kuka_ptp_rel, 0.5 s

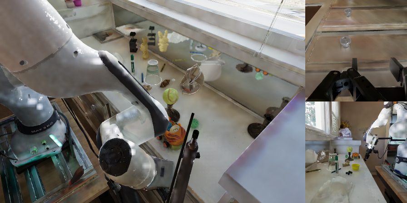R joints -100 26 35 -142 41 171 -107, 239 -426 -48, 37 0 -93, 1 100 0, 57. Camera 57 -613 587, 45 57 -69, 79 -62 0

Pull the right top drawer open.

PTP_REL {A1 -1.96, A2 12.88, A3 -0.43, A4 10.23, A5 -0.99, A6 0.40, A7 -5.85}
GRIP(57.2)
